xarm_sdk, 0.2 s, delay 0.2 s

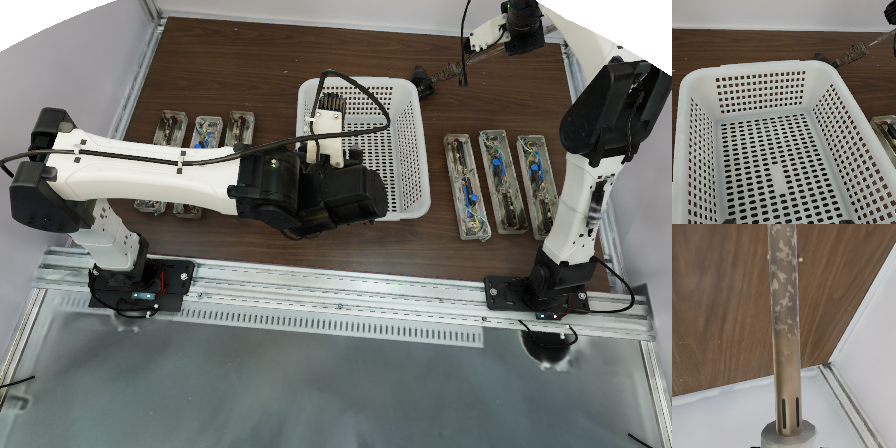R 500 -357 184, 43 -35 -83, 90 19 39, 23. L 159 8 253, 87 -22 -44, -19 -98 11, 43. Camera -201 4 776, 40 1 -92, 5 -100 1
right.set_servo_cartesian([500.1, -357.2, 183.8, 155.1, 23.8, 91.5])
right.set_gripper_position(216)
left.set_servo_cartesian([158.8, 8.2, 252.9, 165.7, -62.8, 1.8])
left.set_gripper_position(413)

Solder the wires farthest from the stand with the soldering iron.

right.set_servo_cartesian([460.0, -348.9, 234.0, 149.7, 8.0, 73.5])
right.set_gripper_position(0)
left.set_servo_cartesian([157.9, 3.5, 265.5, 164.1, -66.3, 3.8])
left.set_gripper_position(412)
